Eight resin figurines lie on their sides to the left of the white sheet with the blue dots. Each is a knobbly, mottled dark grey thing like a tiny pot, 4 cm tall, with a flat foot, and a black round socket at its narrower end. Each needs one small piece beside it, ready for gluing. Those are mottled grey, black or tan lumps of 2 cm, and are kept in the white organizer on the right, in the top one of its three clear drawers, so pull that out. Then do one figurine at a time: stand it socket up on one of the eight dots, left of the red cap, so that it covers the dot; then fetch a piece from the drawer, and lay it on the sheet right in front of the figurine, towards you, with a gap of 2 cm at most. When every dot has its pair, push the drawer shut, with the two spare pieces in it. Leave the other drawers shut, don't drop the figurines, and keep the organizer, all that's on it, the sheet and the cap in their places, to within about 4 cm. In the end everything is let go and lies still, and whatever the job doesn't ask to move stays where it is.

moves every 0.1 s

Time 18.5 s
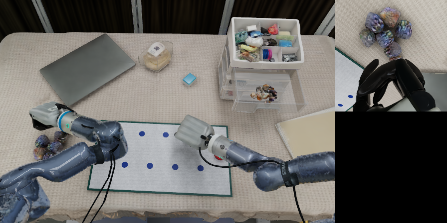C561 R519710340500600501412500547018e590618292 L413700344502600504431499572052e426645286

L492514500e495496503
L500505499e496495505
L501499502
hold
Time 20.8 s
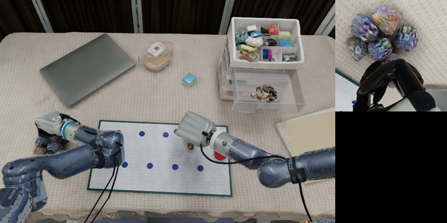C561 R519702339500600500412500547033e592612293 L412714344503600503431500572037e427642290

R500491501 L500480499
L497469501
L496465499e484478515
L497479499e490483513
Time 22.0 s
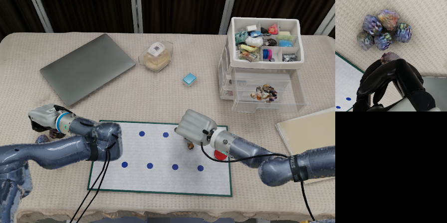C561 R519701340500600500412500547033e593610293 L412702344502600503431499572037e422636294

hold
R504488503500502502500 L508492501500503500490
R508477505500503504500 L516484501500505500490
R518467512500509509500 L530485502500515500490
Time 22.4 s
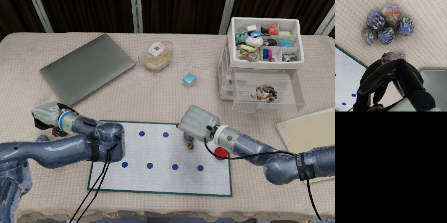C561 R521695341495600499414496551033e596606292 L417698345503600503436500577037e422635295

R526463516499514512500 L540491503500522500490
R533459521499518513505 L547497503500528500490
R535457522499519513505 L548498503500530500490
R538457523497519511505 L549500503500531500490e499491507
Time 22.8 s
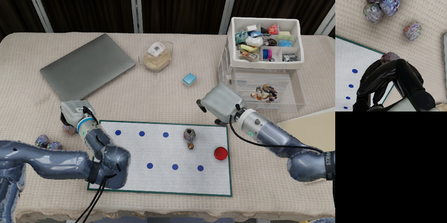C561 R532678348475597500431483571035e603596284 L437696346505600501471500596037e422633296

R540459524494519508500 L549500504500531501490e500488509
R543464527490519505500 L550499504500531501490
R544469528487518503500 L551499504500531500490
R546479529485517502500 L550499504500531500490
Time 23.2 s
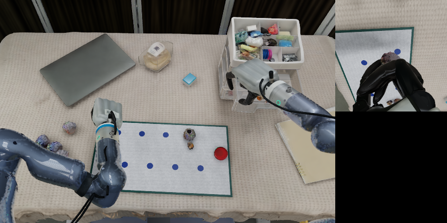C561 R549665358466594491454491588036e603580282 L457696347504600499514500599037e421628299

R547488529483518501500 L550500504500531500490
R540503525484515500500 L550500504501531500490
R531513521487512501500 L551499504501532500490
R517524510491507501500 L551502504500532500490
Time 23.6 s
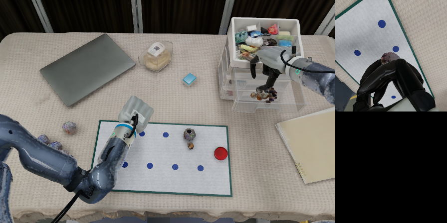C561 R564667368461590480473510596036e598574285 L478697348504600498556500583037e421621303

R506528504496503501500 L550504504500531500490
R500519500 L546514503500525500490
R501507499 L541522502500519501490
L528530499500510501490
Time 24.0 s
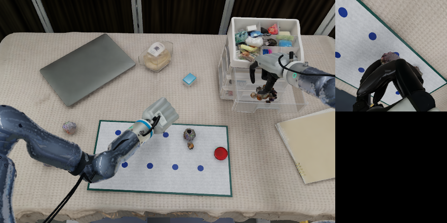C561 R565673368460589478474512596036e598578288 L494702351503600497578500563037e424618305

L517532497500504500490
L506527497
L502520497
L501510498500500500527
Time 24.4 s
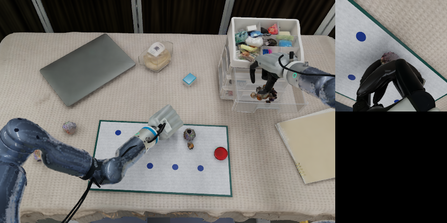C561 R565673368460589478474512596036e598578288 L498712350503600497580500561037e428626303

L501504498500500500527
L501501499500500500521
L500501499500500500506
hold
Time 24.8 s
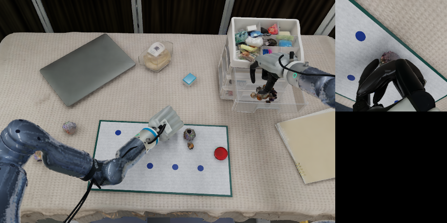C561 R565673368460589478474512596036e598578288 L498712350503600497580500561052e428626303

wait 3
L500500500
L499492501503502503500
L499484502506504505500
L497483505513508508500
L494486507519511512500
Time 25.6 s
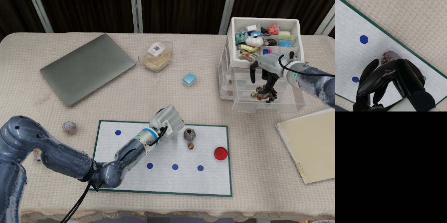C561 R565673368460589478474512596036e598578288 L497707351493599511585500553052e428624304

L493487507522515512500
L493486508522518511500
L486486513516522507500e488482506
L482485517508524503500
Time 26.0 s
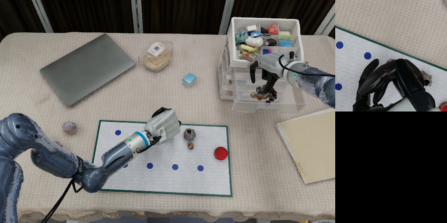C561 R565673368460589478474512596036e598578288 L493702354491593536596498528052e426621305

L481486519500522502500
L487489513493518500500
L490491511493514501500
L492493509494511502500
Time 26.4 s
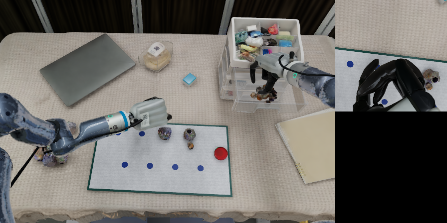C561 R565673368460589478474512596036e598578288 L488699359499596527600499507052e424610308

L497496505498506501500
L499497503
hold
hold
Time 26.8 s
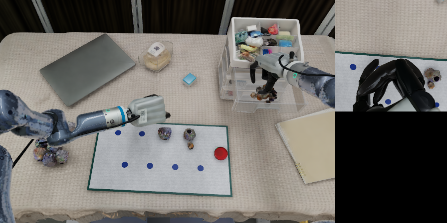C561 R565673368460589478474512596036e598578288 L488698360500596527600499503052e425609309

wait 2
L506500493505500500500
L513500487510500501500
L521504478513499499500
L524506476518499499500
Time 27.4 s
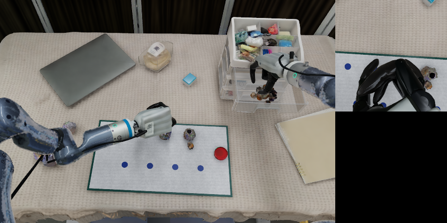C561 R565673368460589478474512596036e598578288 L493698355498588547600501502052e424615306

L520519478513499499500
L513529486507498498500
L505529496504499499500
L503527496
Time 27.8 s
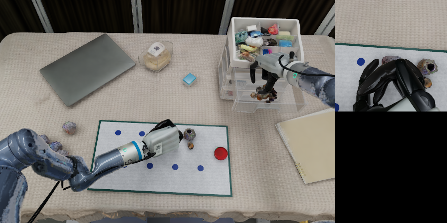C561 R565673368460589478474512596036e598578288 L498709350499583555600499503052e428631300

L500518500
L501513498
L501506499500500500481
L500503500500500500481
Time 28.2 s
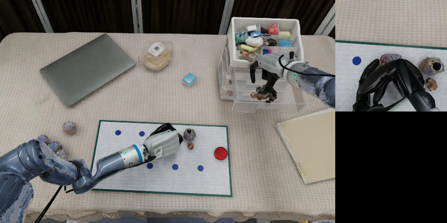C561 R565673368460589478474512596036e598578288 L498713350499583556600500503044e430635297

L499501501500500500483
L500500500500500500492
L500500500500500500471
L500500500500499500472
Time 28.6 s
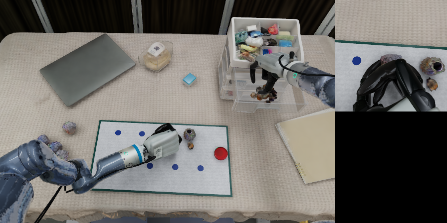C561 R565673368460589478474512596036e598578288 L498713350499583556600500503033e430634297

L500486501500499500472
L500472500
L499471504488500494490
L499480504476501489490
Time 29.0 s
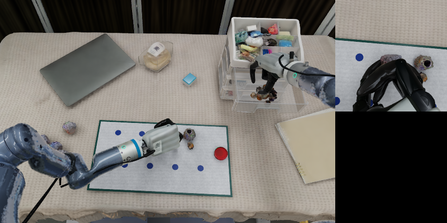C561 R565673368460589478474512596036e598578288 L499706348505590543600493504033e426626302

L500488505473496492490e492467515
L502496502470491496490e496468513
L502500501468487496490
L500500504470485497490
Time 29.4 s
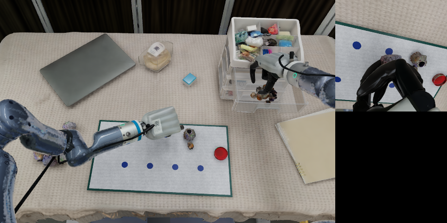C561 R565673368460589478474512596036e598578288 L499705349511599499597490523033e425614307

L500502502470484495490
L501501502470484493490
L499502503472483492490
L499501504474483491490
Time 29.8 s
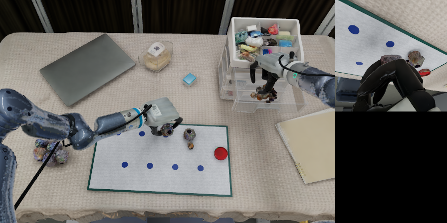C561 R565673368460589478474512596036e598578288 L499706348528587460586495550033e427609309

L499502502474483488490
L500502502476483487490
L499505499479485487490
L499505499481486488490
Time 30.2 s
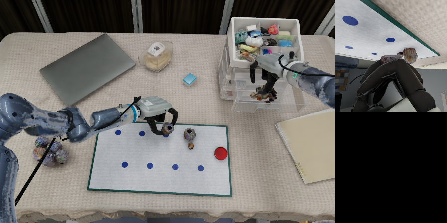C561 R565673368460589478474512596036e598578288 L500706349556561444570501571033e427612308

L499505499486489490490
L500504499490491491490
L500503498495495495490
L499501499
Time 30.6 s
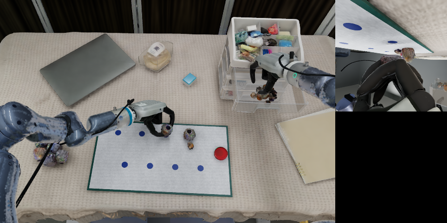C561 R565673368460589478474512596036e598578288 L499708349567548444563504578033e427617307

hold
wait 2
R500508500501500494500 L501507500502500500490
R500515501502499489500 L502514500504500501490
R497518500502498491500 L503515498
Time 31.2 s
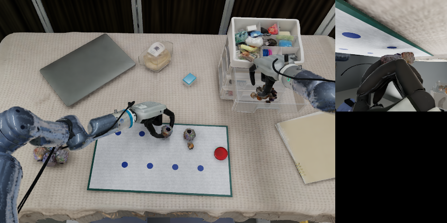C561 R566676369469593480475512596036e593576292 L500711349567550445563502578033e427620306

R497520500502499494500 L503511499
R498518498501500497500 L501506500501500500530
R497513499 L501503497500501500530
R499507500499500500480 L501500498500500500523
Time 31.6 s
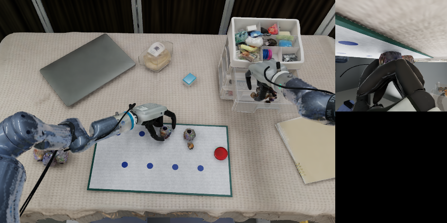C561 R565682368473594481475512596034e591580296 L500713349567550445563501578050e428621305

R501504500499500500480 L500500499500500501507
R500502500500500500483 L500488500
R499502499500500500494 L499476502
R499502499500500500495 L501466503
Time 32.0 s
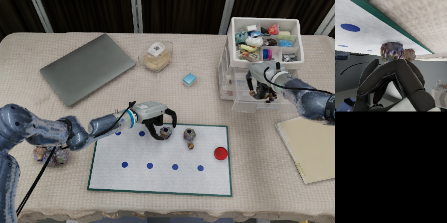C561 R565683369473594481475512596014e591580296 L500707348567551445563502578052e426616307

L500463502
R500501499500500500491 L500476502
R500501499499500500491 L500492502
R500488499499500500491
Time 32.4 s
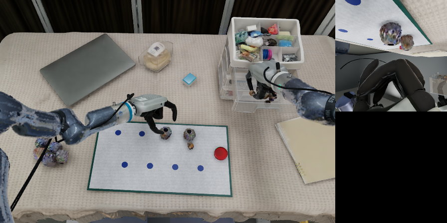C561 R565683368473594481475512596014e591579295 L500699349567550446562501578052e423609308

R500475499
R500462502
R501458502
R501473502
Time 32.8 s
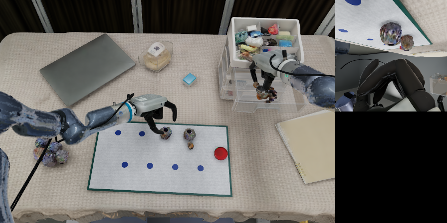C561 R565670368473594481475512596014e589569293 L500699349567550446562502578052e423609308

R501490501
hold
hold
hold
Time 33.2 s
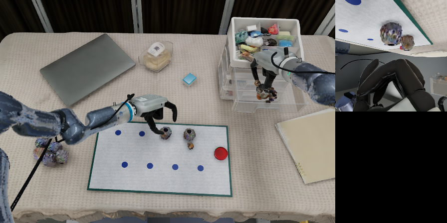C561 R565669368473594481475513596014e589567292 L500699349567551445562502578052e422608308

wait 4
R494490498501498500491 L488495497502500501500
R487481495 L476491494503499503500
R470483488502493498491 L456492494506495508500
R456491482503488497491 L444495491509493512500
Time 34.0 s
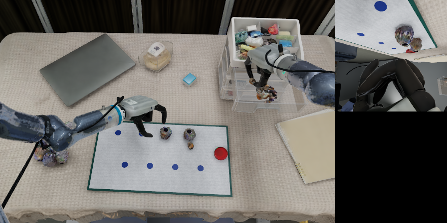C561 R557663365476595481468511594014e586563291 L488697345562561451562501578052e414603306

R445501476503486497491 L437497488509491513500
R443507476504485497491 L434498488511490515500
R442517475504484498491 L433499488511490516500
R445524475504484498491 L433499487510490517500
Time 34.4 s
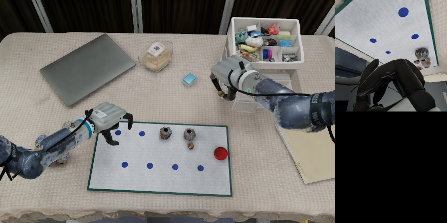C561 R537666357483597482452507587014e579563296 L466697340551579466555500584052e405597301

R448533475504484498491 L433499487510491517500
R449538476504484499491 L434499486510491517500
R452542476503485499491 L434500486510491518500
R453542478504485499491 L434500485510491518500
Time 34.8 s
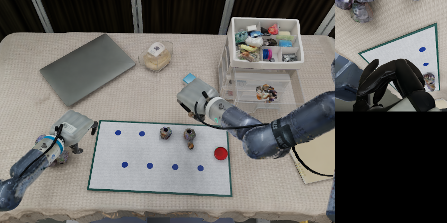C561 R515682347490599487432503573014e570582307 L436697334528595486544500590052e397597294

R456545479504484499491 L440504486508492515500
R459547480504484499491 L449507486506494512500
R470547484503488499491 L466514491503497507500
R478545488502491500491 L478521494501499503500
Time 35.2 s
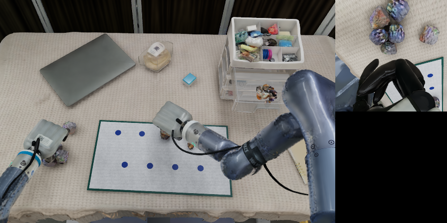C561 R501699341494599491419501559014e562601310 L418701330514599495538499593052e392603288

R489539493501495500491 L492514497
R495534495 L497505497
R498518497
R499507498
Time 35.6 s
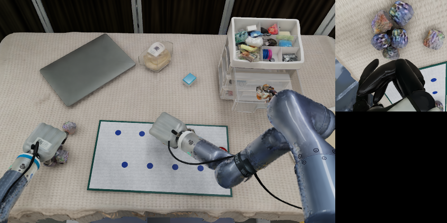C561 R499710340494599491417501556014e560611309 L416703329513599495538500592052e392605287

R500501500
hold
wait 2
R500508499 L500509500
R500515499 L500519500
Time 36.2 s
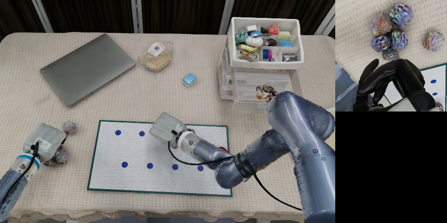C561 R499712340494599491417500556014e560613308 L416705329513599495538499592052e392607287

R500515498 L502524499
R499511498 L502524499
R500506499501500500527 L501518499
R500502500500500500527 L499515498
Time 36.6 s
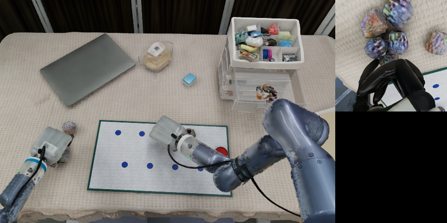C561 R498715340494599491417500556021e559616307 L418712330515599497539497592052e394614286

R501501499500500500518 L494511495498498501481
R500499501500500500505 L494508495498498501481
R500486501 L501502499500500500482
R500474501 L501501500500500500493
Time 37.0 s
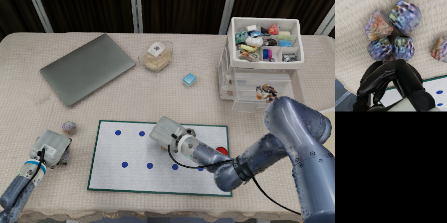C561 R499714339495599490417501556030e560615308 L416714329514599495538499593034e394616285

R499462503 L501501500500500500470
R500458503 L501501500500500500473
R500473503 L501489500
R500490503 L500478500
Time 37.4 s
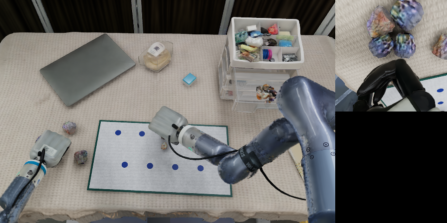C561 R499701340494599491417500556030e562603310 L417712328514599495538500593000e393614286

L498469503
L498466502
L498479502
L498493502
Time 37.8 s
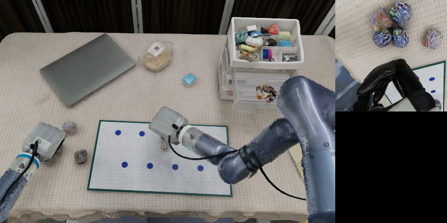C561 R499701339494599491417500556030e562603310 L416702329514599496537499593000e391605287

hold
hold
R506489502500502500500 L501493500501505503514
R512479504500504500500 L502487500502510506511
R524470511500512500500 L508486501505516509521
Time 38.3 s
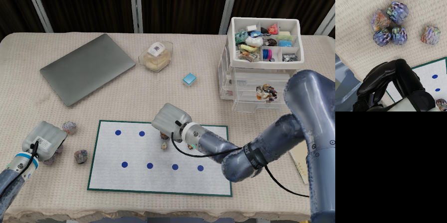C561 R502695340494599491420501560030e564598310 L417699329507600497547500588009e392603287

R534468513499519500500 L513488501507521511516
R541466515498524500505 L520493501509525512526
R543465516498526500505 L522496502511526512520
R544465516498526500506 L524501500511526510525
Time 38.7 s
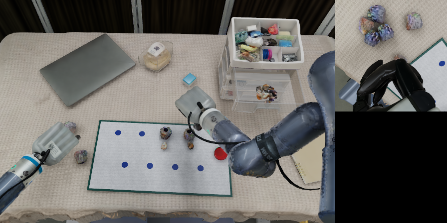C561 R519682346491599490445504583032e567586309 L424696330490599511574500567037e393604289

R544465516498526500505 L524504500512526509519
R545466517498527500505 L520508499511523507511
R546468517499527500500 L516510498510520505505
R548473517499527501500 L508514498508515504500
